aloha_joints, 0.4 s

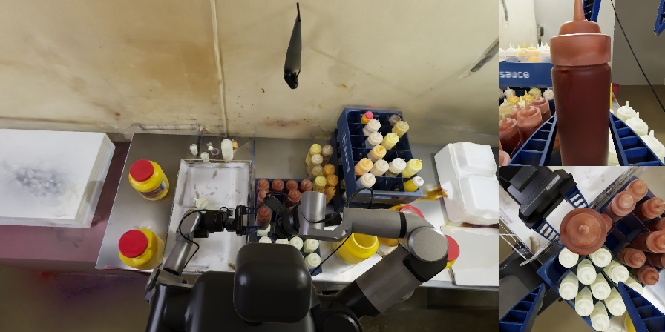R joints 59 -142 -92 -136 74 -63 126, 284 -88 375, 20 23 -95, 76 -65 0, 83. L joints -17 21 -13 -82 -61 -72 8, 331 -29 273, 4 -99 11, -100 -4 1, 54. Camera 4 28 1359, 47 0 -88, 4 -100 2
[-0.291, 0.368, -0.234, -1.426, -1.066, -1.260, 0.146, 0.53, 1.026, -2.478, -1.608, -2.369, 1.290, -1.102, 2.191, 0.81]

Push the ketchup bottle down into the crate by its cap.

[-0.297, 0.370, -0.231, -1.424, -1.059, -1.264, 0.145, 0.13, 1.026, -2.478, -1.608, -2.369, 1.290, -1.102, 2.191, 0.83]
